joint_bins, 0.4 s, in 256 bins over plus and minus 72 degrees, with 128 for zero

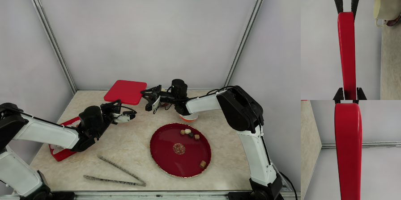R joints 35 127 83 44 -40 -90, 427 39 211, 25 97 0, 0 0 100, 15. L joints -44 91 32 57 -24 88, 357 154 208, 94 -33 -3, -4 -1 -100, 15. Camera -166 0 666, 77 0 -64, 0 -100 -1

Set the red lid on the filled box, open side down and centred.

127 128 128 128 127 128 0 128 128 128 128 129 128 0
